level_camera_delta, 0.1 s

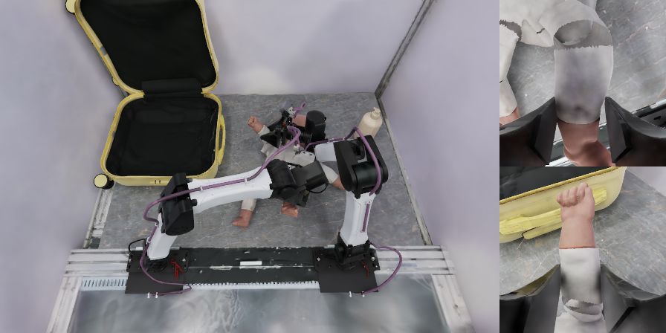R 47 813 621, -92 8 37, 38 8 92, 41. L 125 800 357, 24 85 47, 93 -6 -37, 47. Camera 937, -1 86 50, 100 1 0

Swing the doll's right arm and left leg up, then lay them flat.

R509488495508498510485 L511496525501503498482
